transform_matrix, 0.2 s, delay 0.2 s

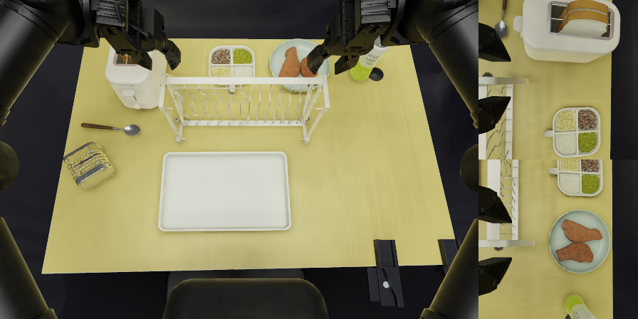R 580 -213 276, 22 1 -98, 0 -100 -2, 47. L 597 180 269, 21 0 -98, 0 -100 0, 47. Camera 152 -2 870, 32 -1 -95, 0 -100 1
right matrix: 0.976 0.000 0.217 0.580 -0.004 -1.000 0.015 -0.213 0.217 -0.015 -0.976 0.276; gripper: 0.047
left matrix: 0.978 0.003 0.210 0.597 0.002 -1.000 0.005 0.180 0.210 -0.004 -0.978 0.269; gripper: 0.047

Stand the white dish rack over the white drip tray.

right matrix: 0.977 -0.002 0.212 0.592 -0.003 -1.000 0.003 -0.215 0.212 -0.004 -0.977 0.270; gripper: 0.048
left matrix: 0.977 0.005 0.211 0.597 0.004 -1.000 0.006 0.180 0.211 -0.005 -0.977 0.269; gripper: 0.048
